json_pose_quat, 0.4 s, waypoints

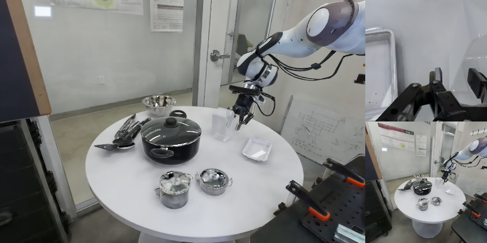R 615 -134 62, -21 66 -72, 96 27 -3, 37. Camera 37 552 518, 74 -51 -45, -56 -83 3
{"arm": {"position": [0.615, -0.134, 0.062], "rotation": [0.307, -0.564, -0.736, -0.216], "gripper": 0.037}}

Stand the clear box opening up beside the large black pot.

{"arm": {"position": [0.612, -0.118, 0.061], "rotation": [0.300, -0.565, -0.734, -0.229]}}
